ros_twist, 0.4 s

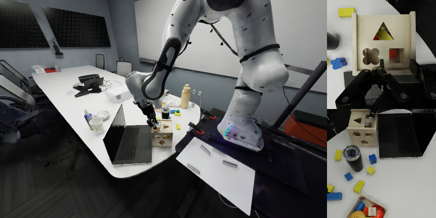R 382 247 167, -24 -23 -94, -65 76 -2, 54. Camera 5 608 628, 55 -64 -54, -75 -66 2

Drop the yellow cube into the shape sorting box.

twist: {linear: {x: 0.103, y: -0.077, z: 0.018}, angular: {x: 0.04, y: -0.06, z: -0.30}}
gripper: {position: 0.054}
